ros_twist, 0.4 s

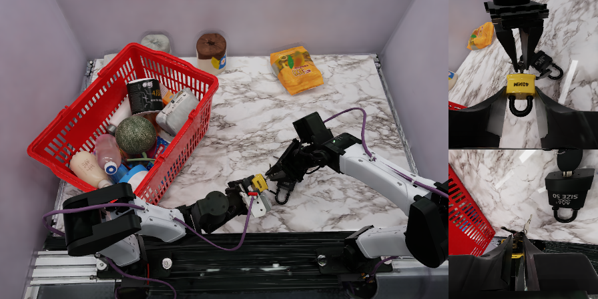R 224 -91 101, 24 44 -87, -55 -68 -49, 17. L 183 -37 112, 57 -81 -16, -76 -44 -48, 44. Camera -162 56 938, 49 -1 -87, -2 -100 0

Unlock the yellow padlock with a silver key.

right_twist: {linear: {x: 0.000, y: 0.001, z: 0.004}, angular: {x: 0.01, y: -0.01, z: 0.00}}
right_gripper: {position: 0.000}
left_twist: {linear: {x: -0.002, y: -0.001, z: 0.001}, angular: {x: 0.00, y: 0.00, z: 0.00}}
left_gripper: {position: 0.000}
